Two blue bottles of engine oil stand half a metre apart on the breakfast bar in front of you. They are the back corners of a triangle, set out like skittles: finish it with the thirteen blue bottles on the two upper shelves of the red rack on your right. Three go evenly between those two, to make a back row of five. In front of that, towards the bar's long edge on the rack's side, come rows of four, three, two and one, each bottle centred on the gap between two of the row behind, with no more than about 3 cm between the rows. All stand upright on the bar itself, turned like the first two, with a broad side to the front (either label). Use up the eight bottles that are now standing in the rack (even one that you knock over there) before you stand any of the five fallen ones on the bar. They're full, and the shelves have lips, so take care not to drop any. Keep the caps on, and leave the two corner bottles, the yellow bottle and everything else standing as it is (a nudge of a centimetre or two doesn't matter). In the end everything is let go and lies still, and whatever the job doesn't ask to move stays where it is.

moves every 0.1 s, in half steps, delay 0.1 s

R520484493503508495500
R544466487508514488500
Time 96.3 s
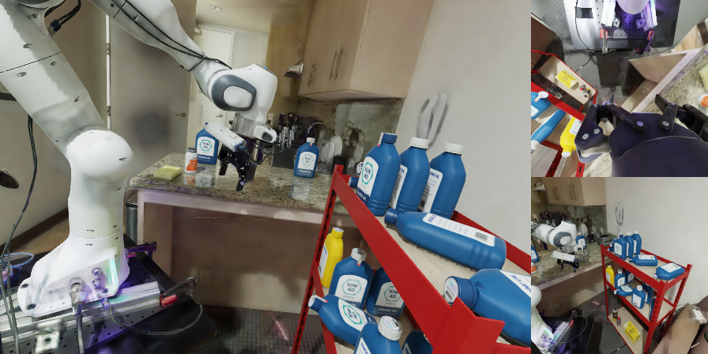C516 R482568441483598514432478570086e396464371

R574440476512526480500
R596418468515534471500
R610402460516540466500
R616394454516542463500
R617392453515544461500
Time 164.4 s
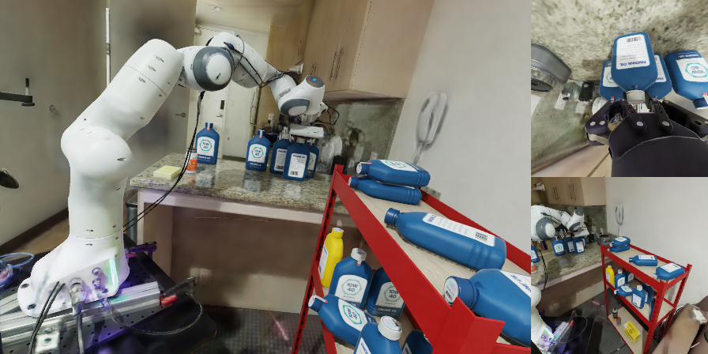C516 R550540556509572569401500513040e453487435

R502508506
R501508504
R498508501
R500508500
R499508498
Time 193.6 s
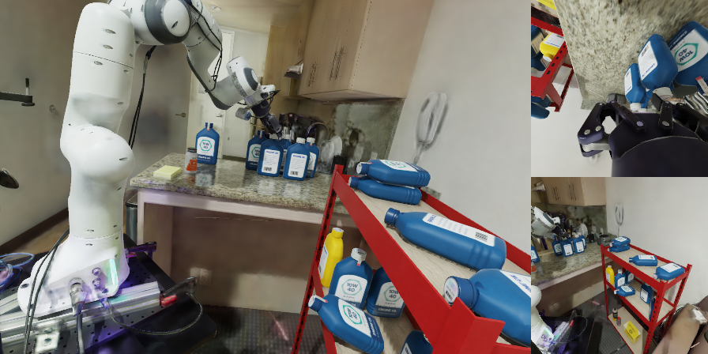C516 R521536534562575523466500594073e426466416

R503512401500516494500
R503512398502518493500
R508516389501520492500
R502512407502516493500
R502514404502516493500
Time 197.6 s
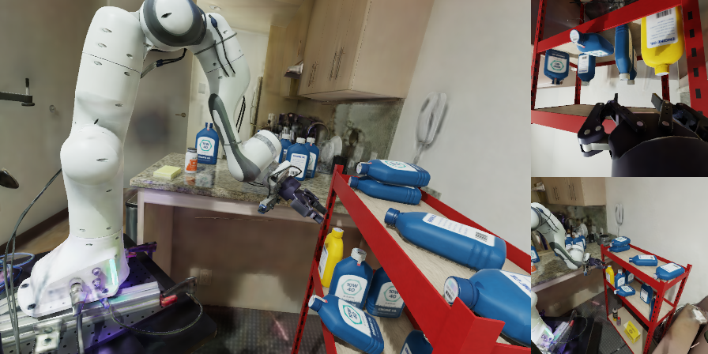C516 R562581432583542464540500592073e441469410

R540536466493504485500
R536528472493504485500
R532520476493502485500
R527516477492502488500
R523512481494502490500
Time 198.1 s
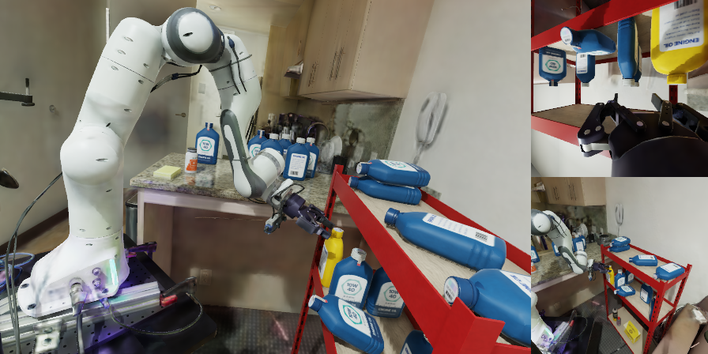C516 R569591427586533461541500591073e451475414

R520506483495502491500
R518502485495502491500
R516500484495502491500
R513500484496502493500
R513500484496502493500
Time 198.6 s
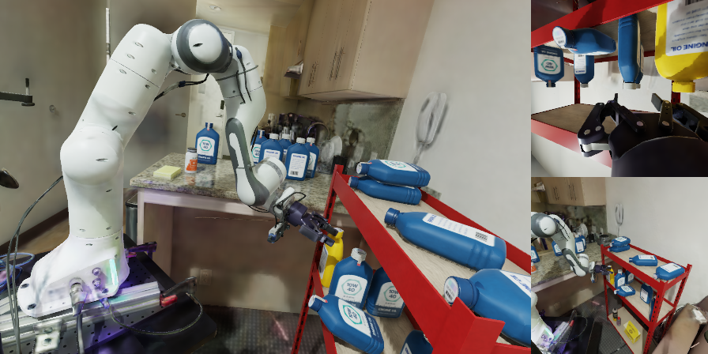C516 R572594425587529461541500591073e455478416

R510496487496502493500
R507492489496502495500
R502488490
R501484492
R501482492
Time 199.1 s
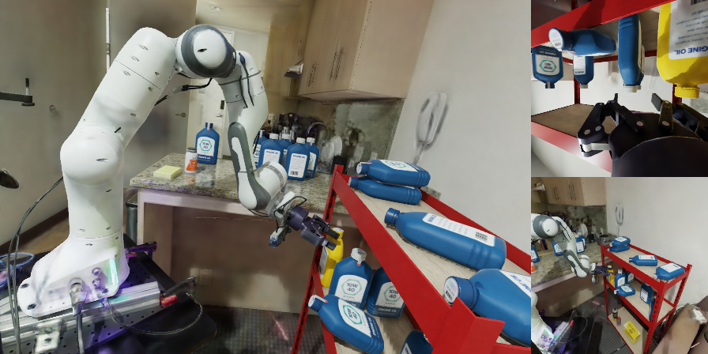C516 R573596425587528460541500591073e457480417

R499484490
R498486491
R498488494
R495490497
R494492500
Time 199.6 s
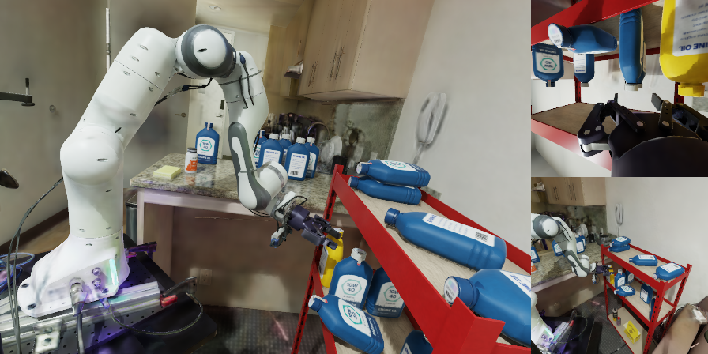C516 R574595423587526459542500591073e457480417

R494492502
R493494501
R493496498
R493500498
R495500497
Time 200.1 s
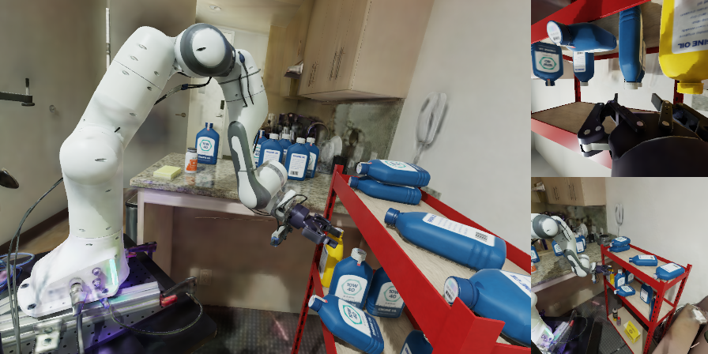C516 R573594424588526459542500591073e457480417

R496502498
hold
hold
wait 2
R526506491500498500500
R549512480501494502500
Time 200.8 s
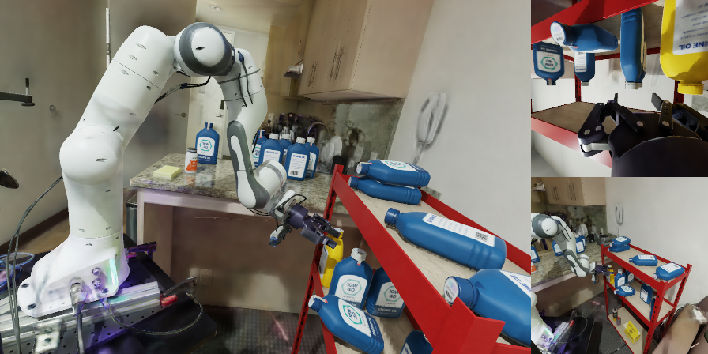C516 R573594423588526459542501591073e456480416

R550512481
R560522478505496503500
R562530484505498503500
R563534488504496505500
R551534496504498505500e542532491
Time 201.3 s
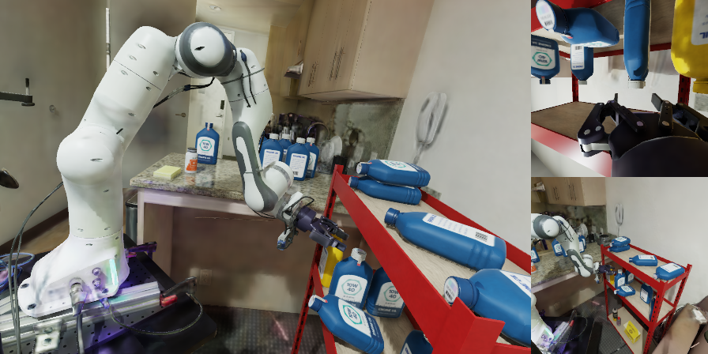C516 R579593419588526461540501592073e459480414

R547534497e542532488
R544532499
R541530499
R540530500
R535530504
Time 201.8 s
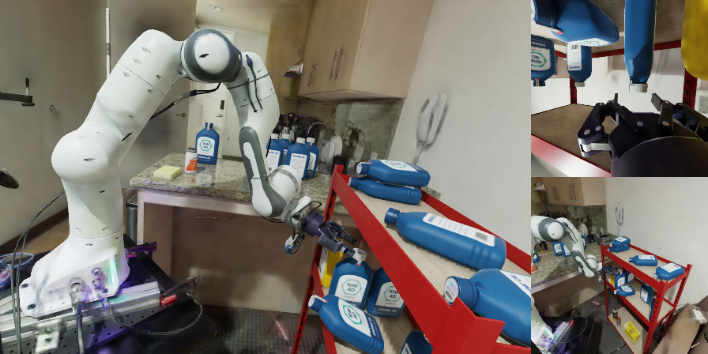C516 R584594416588526461540501592073e462483411

R535530504
R535530504e532526486
R534530503e533526483
R530528501
R524524501
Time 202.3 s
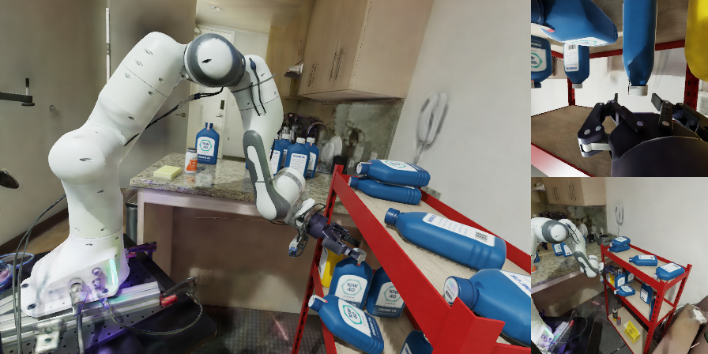C516 R588596416588527461540501592073e465485410

R519522504
R516522510
R516522510501498502460
R516522507501498502460
R515520506501498502460
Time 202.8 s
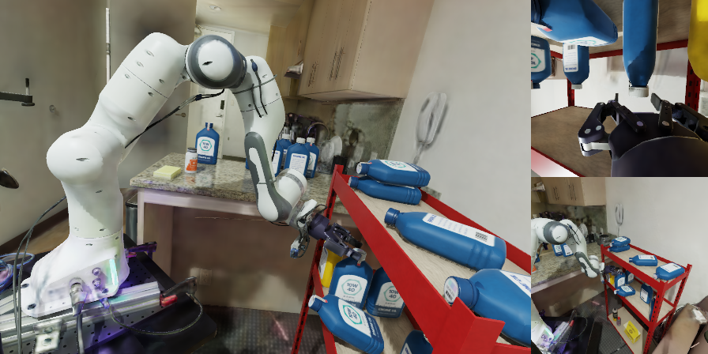C516 R589597416588527462539501592062e466486409

R511516504501498502460
R507510502501500502460
R503504500501500502460
R499502498501500502460
R499502498501500502460
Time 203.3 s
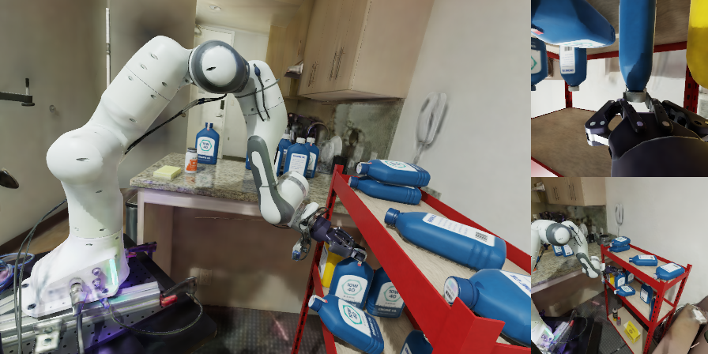C516 R590598416589527462539501592041e468487409

R499502498501500502460
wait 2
R499502498
R497504500
R497504500
R497504500
R497504500
R497504500
R496504498
R497504500
R497504500
R497504500
R492486499501502502490
R486468499501506502490
R483440499500508500490
R480414498500510500490
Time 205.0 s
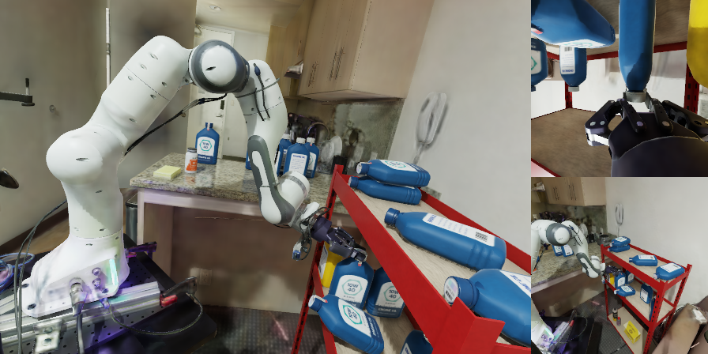C516 R590598416588528462539501592041e467487409

R467394502500512497490
R453378503499512496490
R429380503498514494490
R406392501495514494490
R392402497496516495490
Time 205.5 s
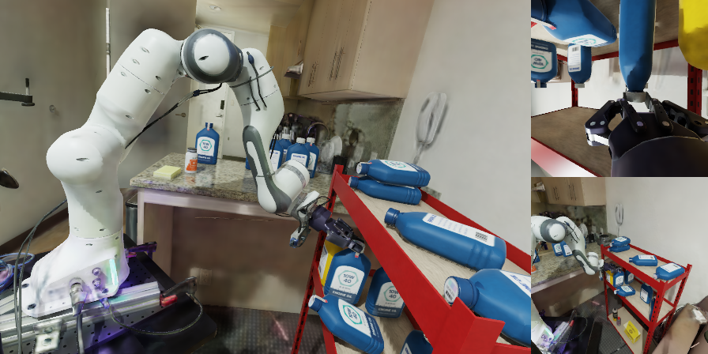C516 R585591418584533457545499589041e461481408

R384406493496518498490
R383408489498518504490
R382406484501516510490
R399400480503512513490
R417394479507508515490
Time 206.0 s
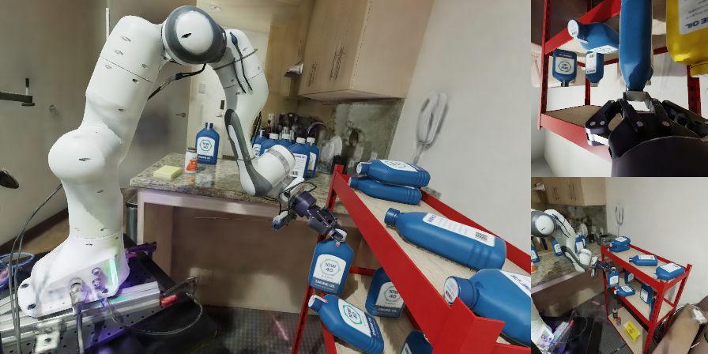C516 R571586419578540452552500585041e451474408

R434394477510506518490
R444396474512504521490
R449398470516504525490
R450400469519504529490
R449400470519502531490
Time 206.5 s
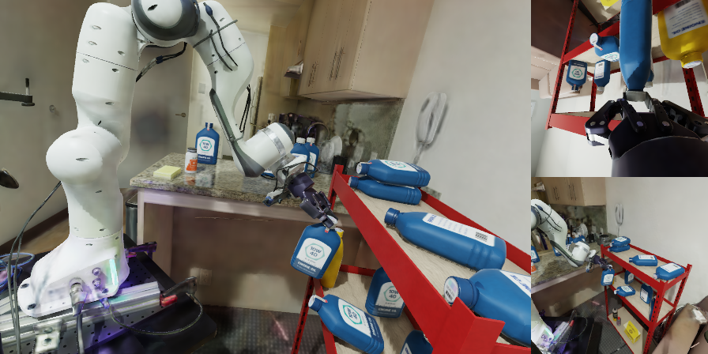C516 R563577419568558456554500584041e438466403

R446402473520500533490
R445406476521500534490
R444410477523500536490
R442414478524500537490
R442416481524498537490
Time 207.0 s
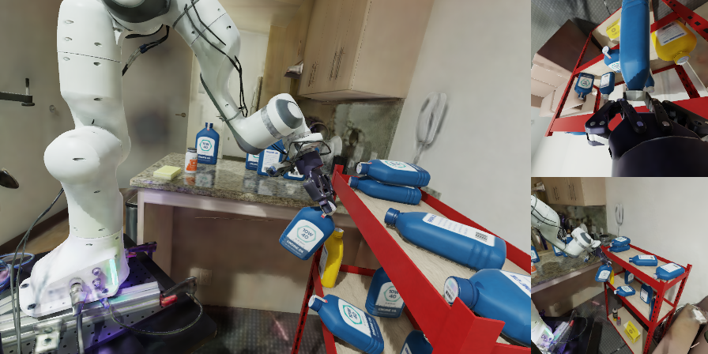C516 R557566416551579466555500583041e427462398

R442418484524500537490
R440420488524500540490
R452434496517500530490
R463450503510498518490
R470466507503498510490
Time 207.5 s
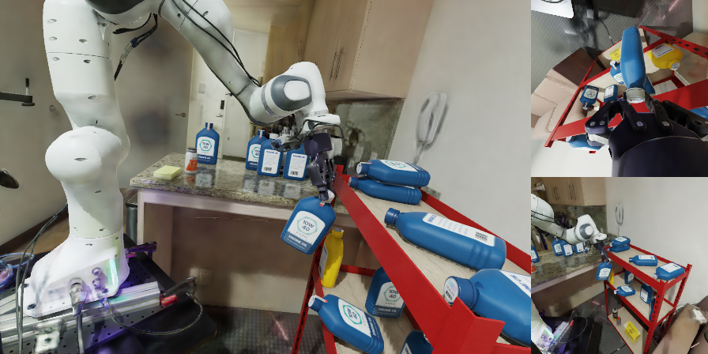C516 R552555412533592479555499583041e420461396

R469476510502500509490
R471478509501500507490
R472476508502502506490
R477476504
R482480500
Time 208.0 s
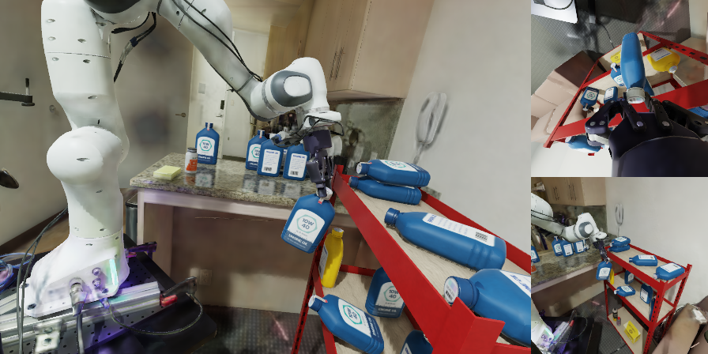C516 R550555413531593480555500584040e419461395

R489488496
R495496497
R500504497
R502508499
R501508502
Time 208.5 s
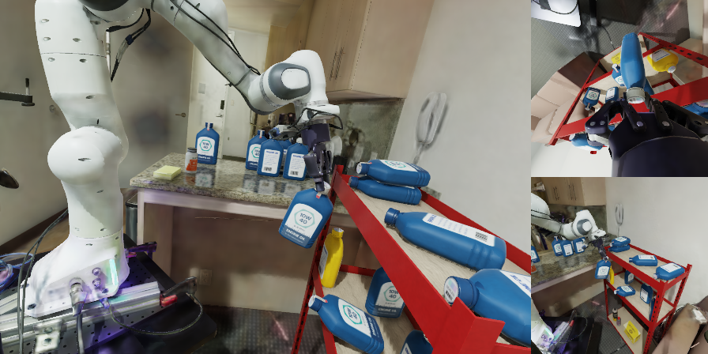C516 R548551413530593480555500583040e416461395

R501508502
R499496530500490500490
R498482557499482498490
R498480557499482498490
R498466569499480496490
R498456575499478496490
R497448584498474494490
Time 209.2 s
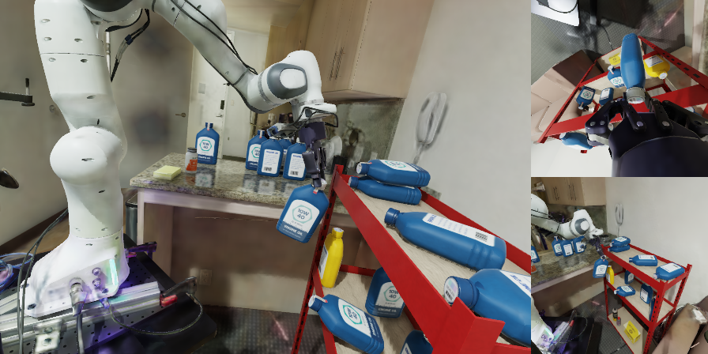C516 R547550423532593483546501589040e416461395

R497456565499480496490
R496456566499480496490
R497456568499480496490
R496452576497476497490
R497458565497482497490
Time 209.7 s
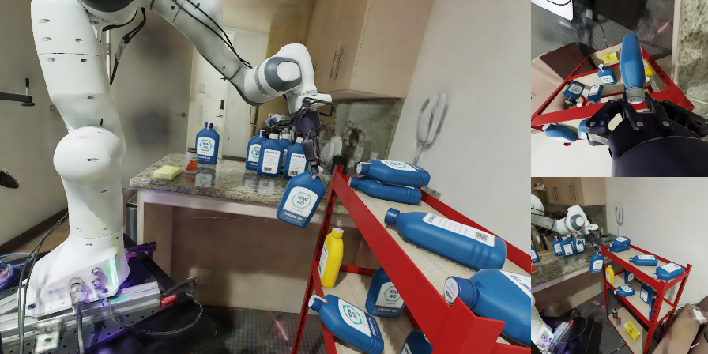C516 R546544435536592487534500594040e415461396

R497456571497480497490
R498456575499480496490
R499454582499478496490
R500460568499482498490
R501460572499482498490
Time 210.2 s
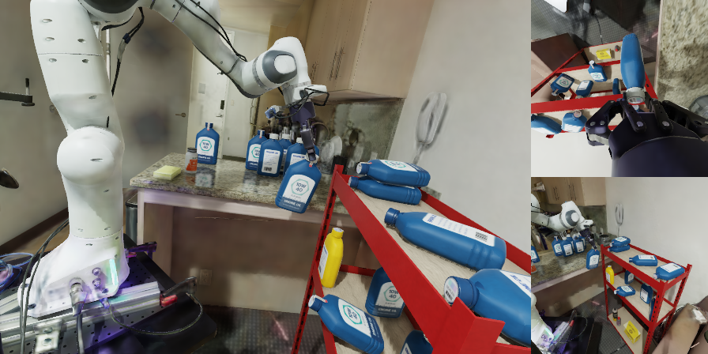C516 R544538449540591492521500598040e414461397

R505462577499482498490
R507460589499480498490
R511468575499484498490
R512470579500484500490
R513470583500484500490
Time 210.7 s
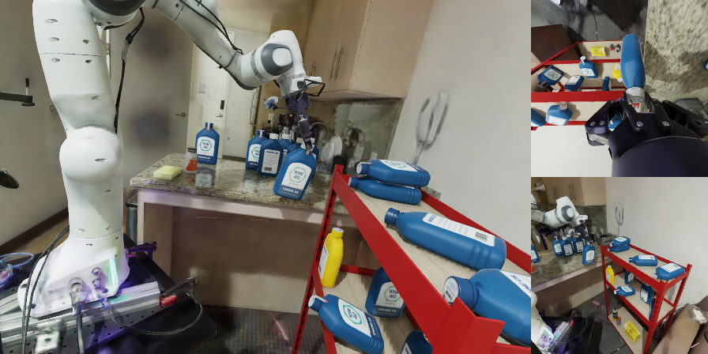C516 R542531462541591496509500600040e415461398

R512468592500482500490
R513472578500486500490
R514474582500488500490
R515474586498490501490
R515472595498488501490
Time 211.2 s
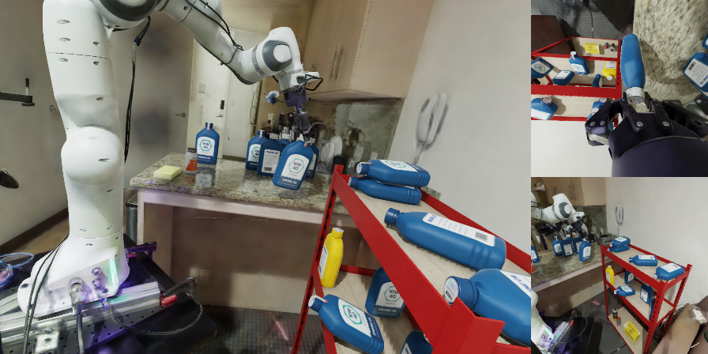C516 R541526477542591501499500600040e419462402

R516478581498492501490
R515482586
R515484589500498497490
R516484599
R517488582500504494490
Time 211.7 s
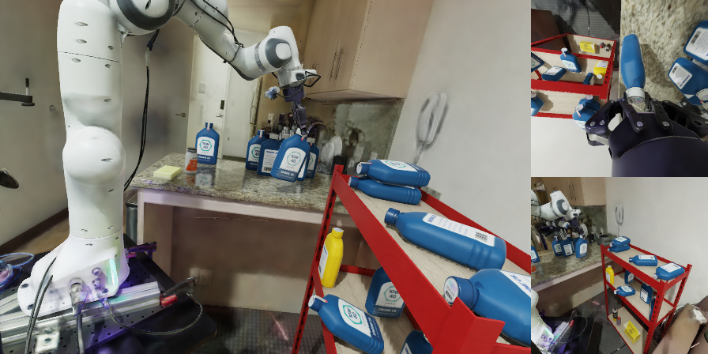C516 R539523492540591503492500600040e425463407

R516492584499510490490
R514496585498516486490
R512498595499520483490
R513498581501516486490
R510502583501520483490
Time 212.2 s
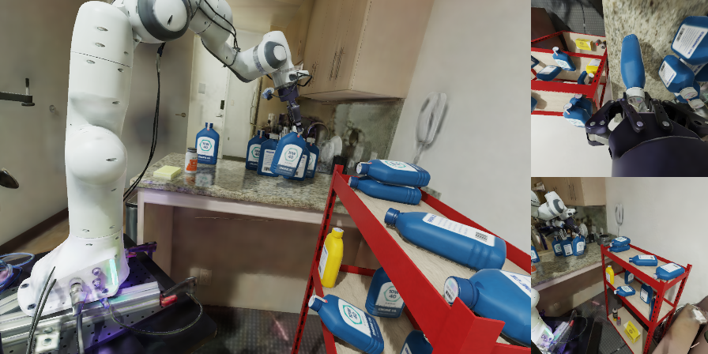C516 R537523506545589501496501600040e429466413

R511506585500524479490
R510506586499528477490
R506516597501530476490
R506522603501530476490
R513518583502524480490
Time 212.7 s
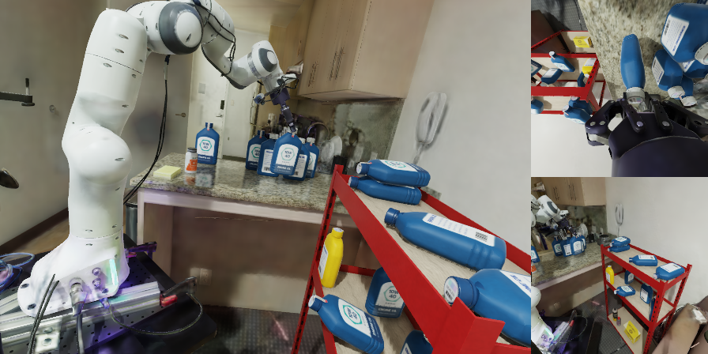C516 R534526520553585494508502600040e433470422

R519524575501518486490
R526522567501512489490
R529520556502510490490
R527524545502508490490
R524524532501506492490
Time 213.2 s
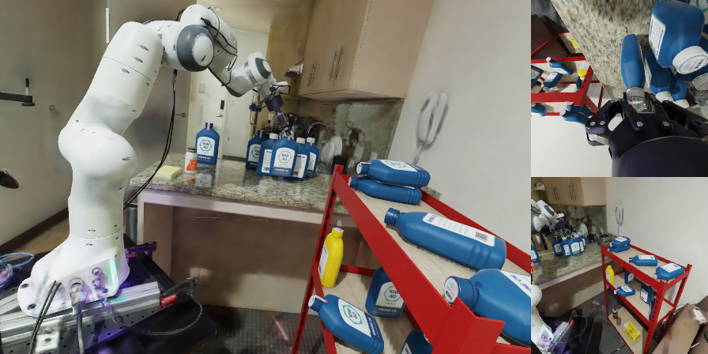C516 R533532532556582490515501599040e438476432

R522524520501506492490
R521520516501504492490
R520510512502504493490
R519508513502504493490
R519508513504504492490
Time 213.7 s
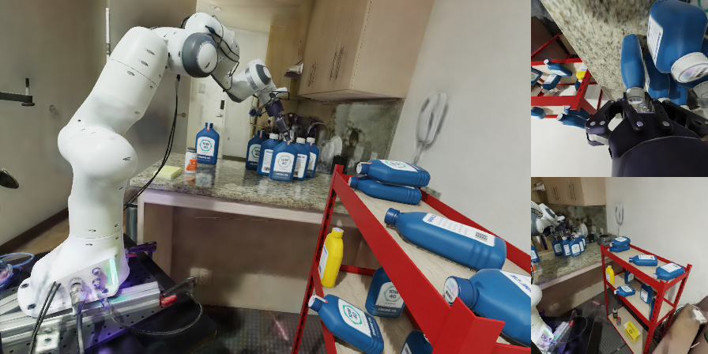C516 R533537534556582489516502599040e440479435

R519512513504502492490
R517516511504502492490
R517512511504502492490
R517508511504502492490
R517504511504502492490
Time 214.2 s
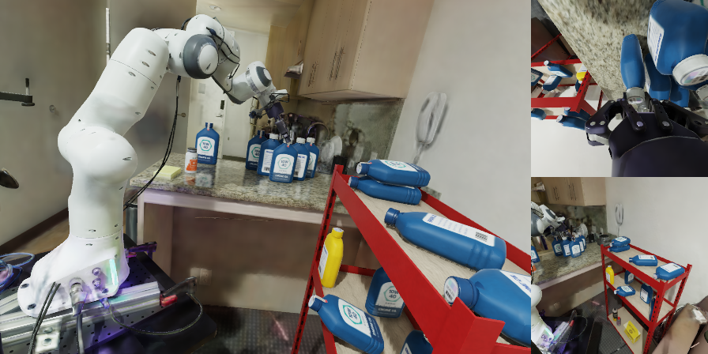C516 R534539534556582488517502598040e440479435

R515504511504500492490
R515504511504500492490
R515504511504500492490
R513504510502500493490
R511506507
R507506502
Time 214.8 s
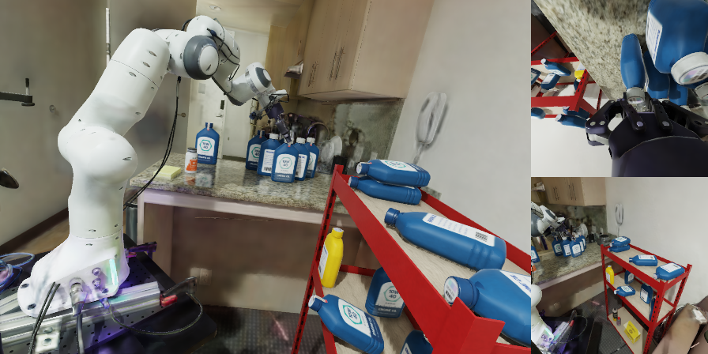C516 R535539535559580489517501599040e440480435

R506506500
R503506500
R503506500
R500506500
R498506501
